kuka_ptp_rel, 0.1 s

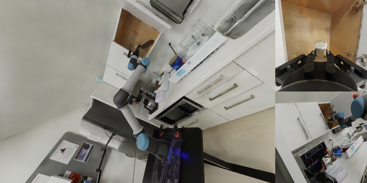R joints -200 -57 65 -193 -78 1, 862 -118 621, 99 -14 9, -14 -99 1, 32. Camera -50 -759 571, 51 85 -16, 31 -36 -88

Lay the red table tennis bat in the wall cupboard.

PTP_REL {A1 -0.06, A2 -0.26, A3 1.31, A4 -1.26, A5 0.03, A6 0.19}
GRIP(0.4)
